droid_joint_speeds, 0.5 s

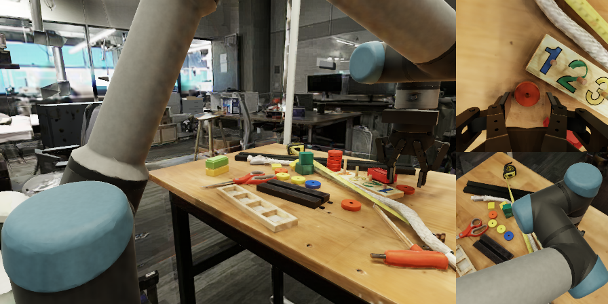R joints -202 -64 90 -116 -90 149, 643 -112 35, 1 0 -100, -16 99 0, 45. Camera -40 -308 244, 62 75 -23, 77 -64 -3

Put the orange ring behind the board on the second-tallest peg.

[0.00, 0.01, 0.01, -0.02, 0.00, 0.00, 0.47]
